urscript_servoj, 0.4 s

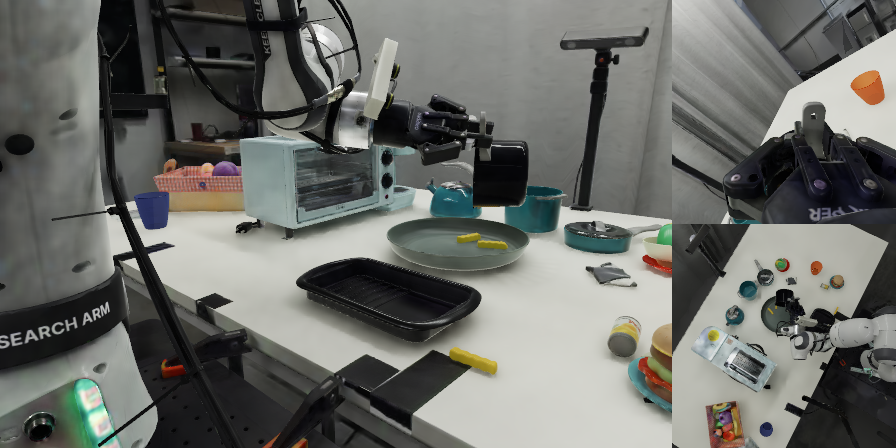R joints -3 18 24 -132 -102 98 10, 593 -41 222, 55 -82 -14, -68 -35 -64, 25. Camera -63 -396 279, 67 70 -26, 72 -70 -4
servoj([-0.0586, 0.3153, 0.4152, -2.3117, -1.7778, 1.7064, 0.1701])
rq_move(181)

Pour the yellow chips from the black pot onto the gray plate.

servoj([0.1089, 0.5630, 0.3193, -2.2896, -2.0750, 1.3670, 0.1646])
rq_move(255)
